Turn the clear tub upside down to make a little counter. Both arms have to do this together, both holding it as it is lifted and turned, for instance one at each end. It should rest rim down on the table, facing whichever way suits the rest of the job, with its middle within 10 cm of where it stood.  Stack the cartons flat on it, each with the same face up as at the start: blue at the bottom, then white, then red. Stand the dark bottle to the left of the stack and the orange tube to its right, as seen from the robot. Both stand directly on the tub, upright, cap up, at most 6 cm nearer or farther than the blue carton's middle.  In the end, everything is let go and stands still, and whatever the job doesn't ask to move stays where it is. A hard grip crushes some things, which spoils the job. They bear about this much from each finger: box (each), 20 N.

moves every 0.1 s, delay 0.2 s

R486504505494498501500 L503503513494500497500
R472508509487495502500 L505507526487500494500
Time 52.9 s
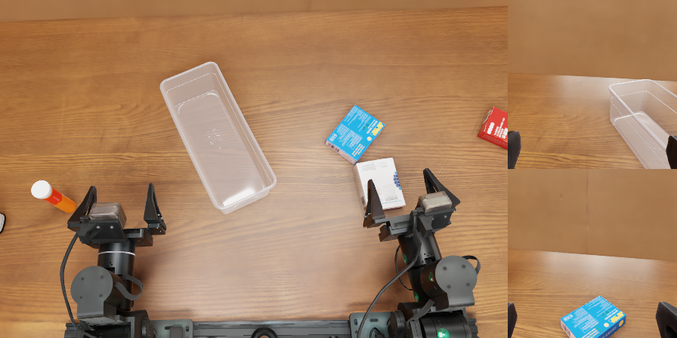C570 R561682308485500599599495515097 L442677313495507600600502505097

R474507510486497502500 L505509526486499494500
R483497510489501503500 L503496527488498494500
R485492510490502503500 L503485530490497493500
R478494512486499503460 L504485534487496492460
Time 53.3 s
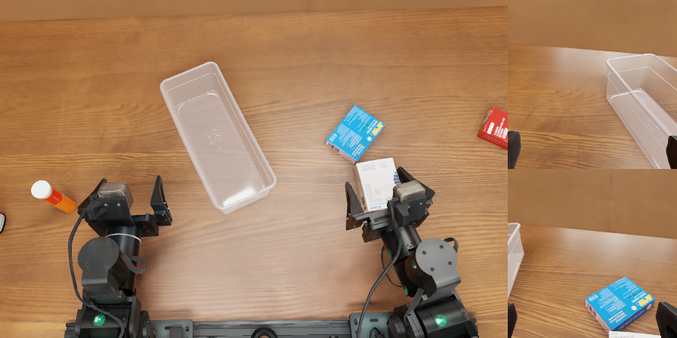C570 R552687309476516596597497525097 L443686320497526597600498504097

R473496513483498503460 L505486534486496491460
R471499513481497501467 L505488534484495491467
R470499513481497501484 L505488535484495491485
R470498513482497500493 L506488535485495492493
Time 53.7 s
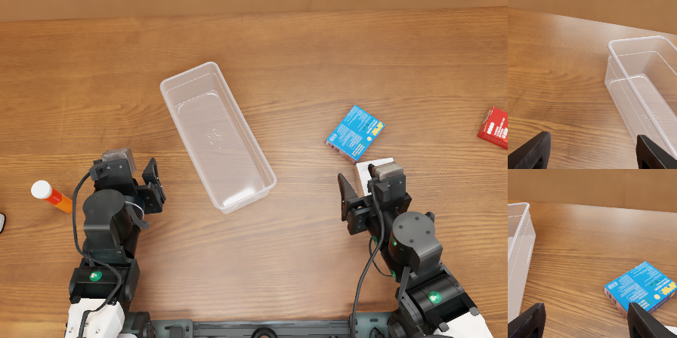C570 R543688311472538588595502530049 L445690330497551586599491509049

R469497513482496499500 L506487535486495493500
R466497512482495498500 L507487536485494494500
R463498512481494498500 L507489537484494494500
R462497512484494498500 L507490539484493495500
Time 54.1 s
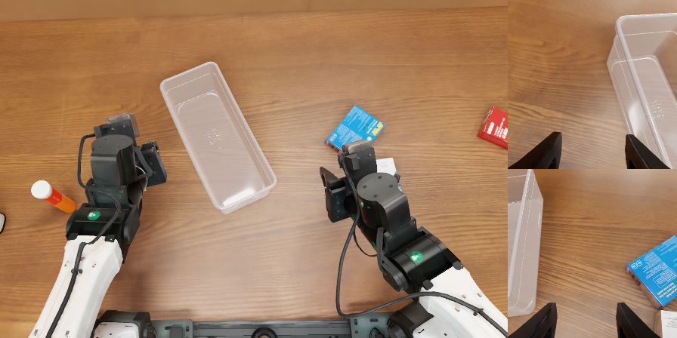C570 R536690314472559576594503533042 L446693337497570571598488515043

R464498511486495497500 L507491539485493496500
R464499510487495496500 L508492541484493497500
R465499511487495495500 L508493542484492498500
R474497509492497498500 L506491534492494499500
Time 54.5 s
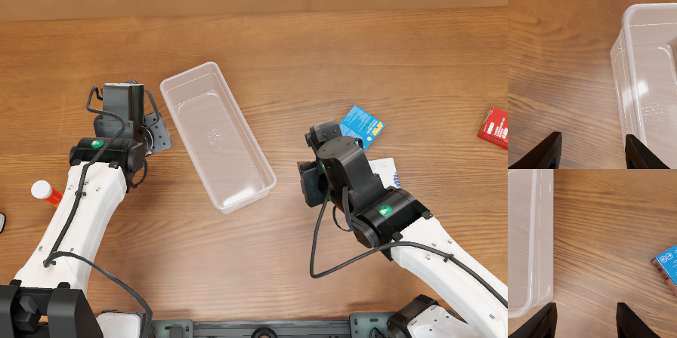C570 R526691317473576559593503537042 L448696346497587550596489525043

R478496507495498499500 L505492531495495500500
R480497505495498499500 L504492526494495501500
R480498506495498499500 L505494529495496501500
R482499505496499499500 L505497525496497501500
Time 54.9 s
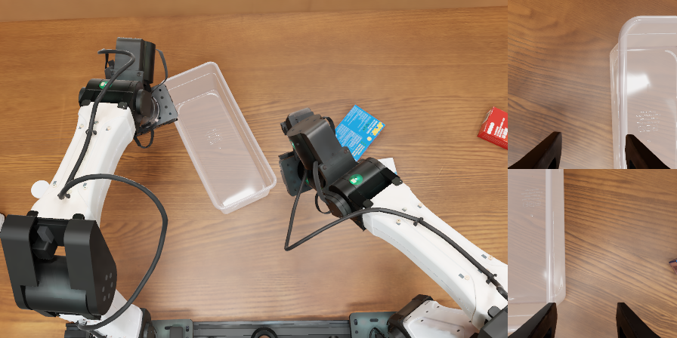C570 R519691320476584549591502541042 L450697354496595532594493533043

R485498504496499500500 L504496521497497501500
R485497504497499500500 L503495518498498501500
R486497504497499500500 L503494517499498501500
R486498503 L503495516499499501500
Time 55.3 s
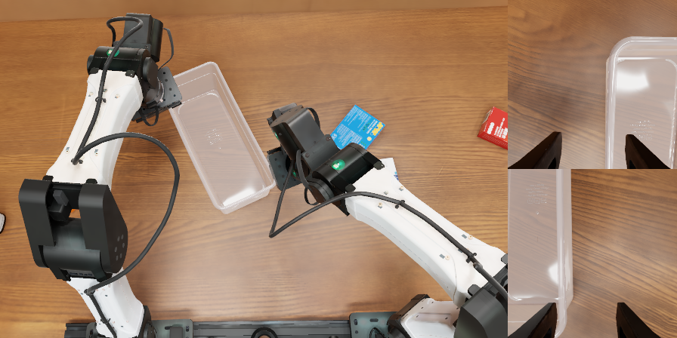C570 R516692321478586545591501542042 L451698359495597525593496536043

R486499503498499500500 L503496516499499501500
R486499503497499499500 L503497515499499502500
R488499502 L503496513
R491498502 L503495510
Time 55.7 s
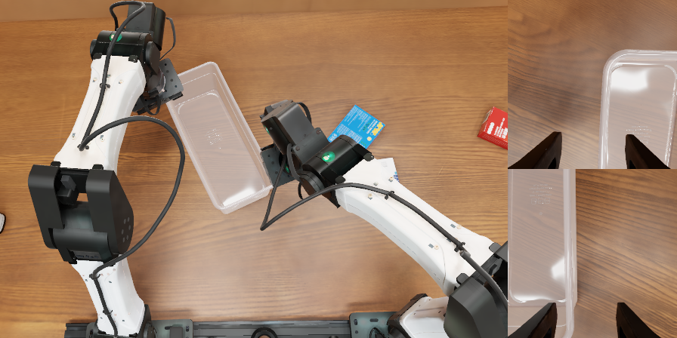C570 R513692322479588542590501543042 L451698362494598520593498538043

R493497501 L502495507
R494497501 L501495506
R494497501 L501495505
R495498501 L501496505
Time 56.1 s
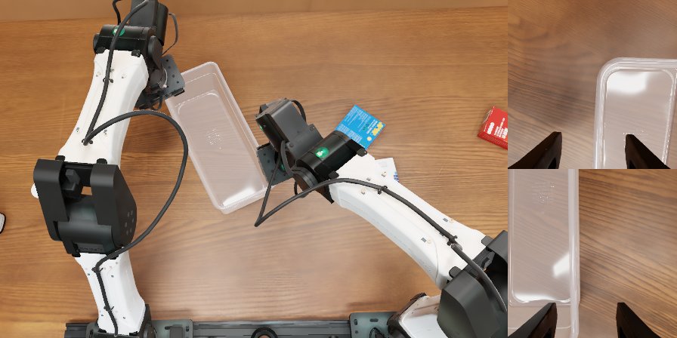C570 R512692322479589541590501543042 L451698363494598520592498538043

R497499500 L501499503
hold
hold
hold
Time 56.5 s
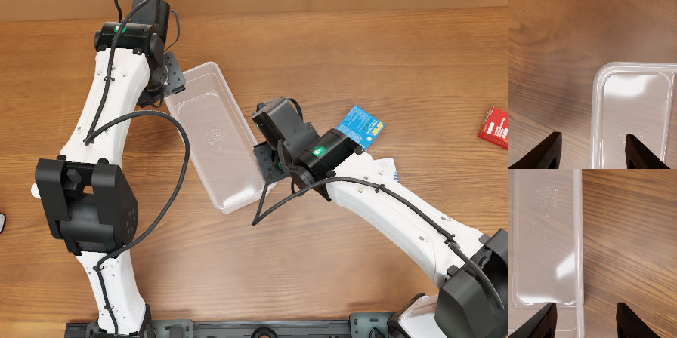C570 R510691322479589541590501543042 L452697364493597521592499538043

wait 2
R497512501 L499511502
R495520501 L498520503
R495527500 L497527501
R499530496 L496532495496501500500
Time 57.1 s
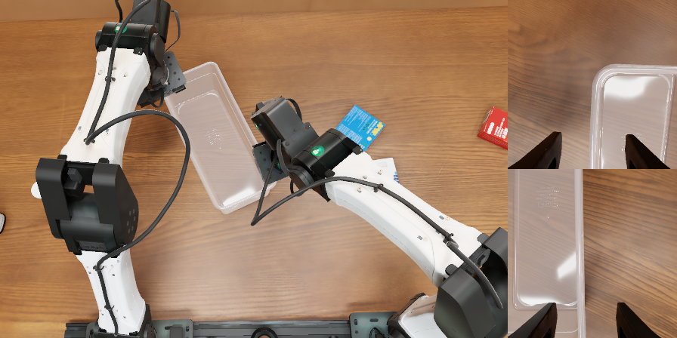C570 R509692323478588542590502543042 L452697366493597523592498538043

R501528496 L495529494496501500500
R503523496 L496524494497501500500
R504520496 L497521494
R504519496 L497520494497501500500
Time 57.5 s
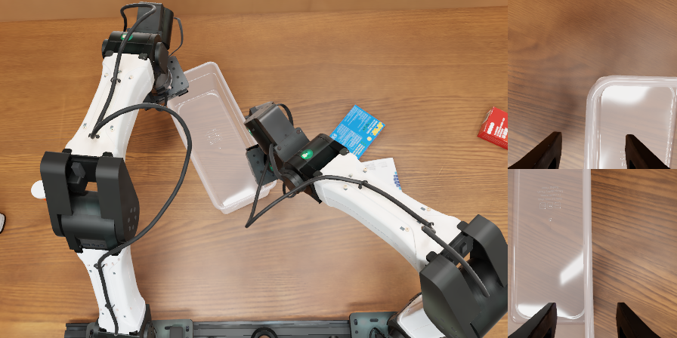C570 R507698324477588542590502544042 L452704367493597524592498538043

R504519496 L497519494497501500500
R505519496 L497519494497501500500
R505519496 L497519494497501500500
R505516496 L497517494497501500500
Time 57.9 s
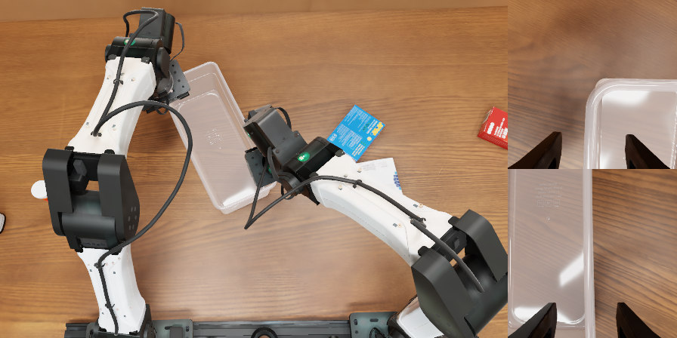C570 R506701324477588542590503544042 L452707367493597524592498538043

R506513495 L497514494497501500500
R505511495 L497512494
R505510496 L497511494
R505509496 L497511494
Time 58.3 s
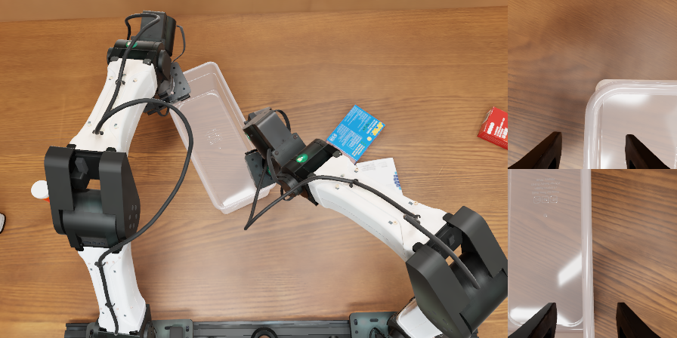C570 R506703324477588541590502544042 L452709367493597523592498538043

R505509496 L497511494
R504507497 L498508495
R503504499500501500464 L498504497499501500464
R502502500500501500464 L499502499500501500464
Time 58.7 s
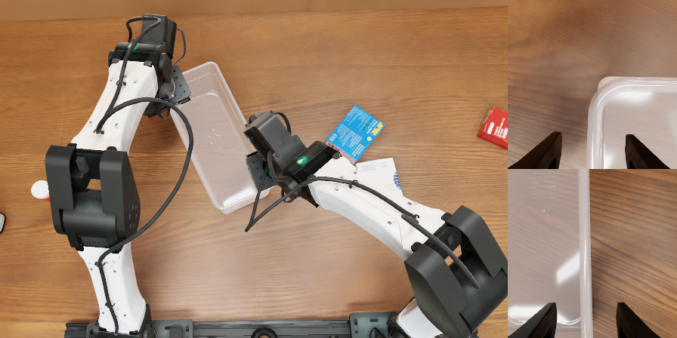C570 R507705323478589541590502544042 L452711366493597522593499537043

R502501500500501500486 L499500499500500499486
hold
R502500500
R502500500
